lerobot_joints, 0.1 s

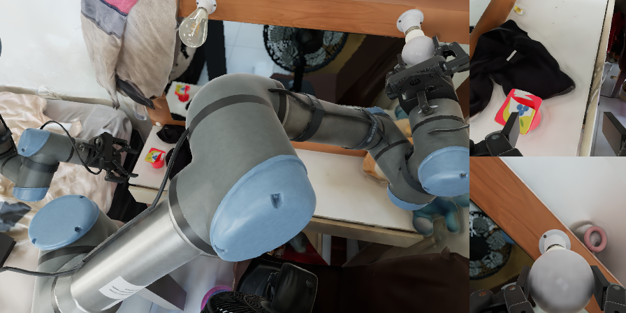R joints -158 -140 -70 36 153 -41, 383 -901 569, 99 -9 6, -10 -68 72, 60. L joints -114 -137 -146 49 66 50, 308 -180 141, 32 -59 -74, -95 -21 -25, 80. Camera -163 -570 913, 57 6 -82, 10 -99 -1
{"right_j1.pos": -158.2, "right_j2.pos": -139.7, "right_j3.pos": -69.6, "right_j4.pos": 36.1, "right_j5.pos": 153.2, "right_j6.pos": -41.0, "right_grip.pos": 68, "left_j1.pos": -114.2, "left_j2.pos": -136.6, "left_j3.pos": -146.1, "left_j4.pos": 48.6, "left_j5.pos": 65.8, "left_j6.pos": 49.8, "left_grip.pos": 91}

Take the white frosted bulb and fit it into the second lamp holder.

{"right_j1.pos": -157.9, "right_j2.pos": -139.8, "right_j3.pos": -69.5, "right_j4.pos": 35.8, "right_j5.pos": 153.0, "right_j6.pos": -40.6, "right_grip.pos": 23, "left_j1.pos": -114.2, "left_j2.pos": -136.6, "left_j3.pos": -146.1, "left_j4.pos": 48.6, "left_j5.pos": 65.8, "left_j6.pos": 49.8, "left_grip.pos": 91}
